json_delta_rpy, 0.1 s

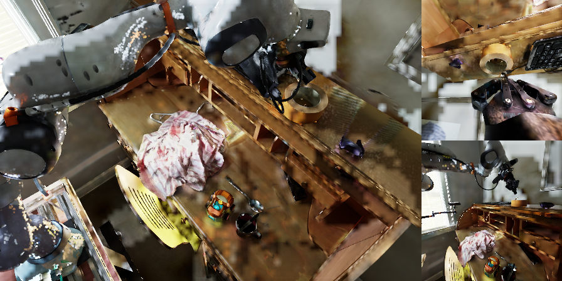R 782 -221 527, 54 -15 -83, 24 97 -1, 0. Camera 293 -465 978, 35 44 -83, 79 -62 0

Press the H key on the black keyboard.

{"arm": {"position": {"x": 1.2, "y": 13.9, "z": 0.9}, "rotation": {"roll": -1.2, "pitch": -0.5, "yaw": 2.5}}}
